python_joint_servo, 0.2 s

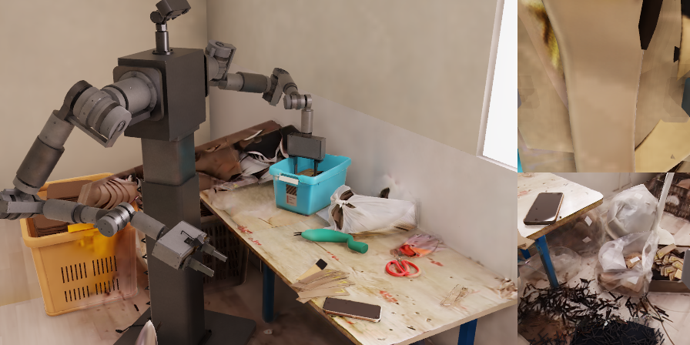R joints 60 -73 -76 -120 28 24 -8, 366 -426 160, 93 -1 -37, -1 -100 1, 80. L joints 22 32 -2 -116 -72 80 -140, 370 458 122, 0 1 -100, 98 -18 -1, 80. Camera 947 -1675 927, -32 88 -34, 94 34 0
right.servo_j([1.047, -1.274, -1.319, -2.086, 0.491, 0.423, -0.131])
right.gripper.move(0.080)
left.servo_j([0.392, 0.563, -0.029, -2.026, -1.250, 1.398, -2.438])
left.gripper.move(0.080)

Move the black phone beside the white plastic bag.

right.gripper.move(0.079)
left.servo_j([0.377, 0.642, -0.086, -2.013, -1.286, 1.462, -2.455])
left.gripper.move(0.079)
